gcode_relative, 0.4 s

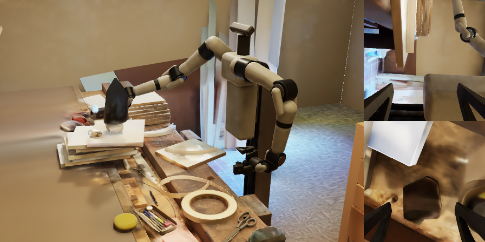R 520 -362 67, 10 26 -96, 40 -89 -20, 75. L 93 201 127, 29 -96 1, 6 3 100, 74. Camera 905 1704 913, -32 -88 -34, -94 34 0

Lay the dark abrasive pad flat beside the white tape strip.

T1 G91 G1 X0.3 Y0.1 Z-4.3 A0.6 B-0.1 C-0.3 S75.6
T2 G91 G1 X0.0 Y0.0 Z0.0 A0.0 B0.0 C0.0 S73.7
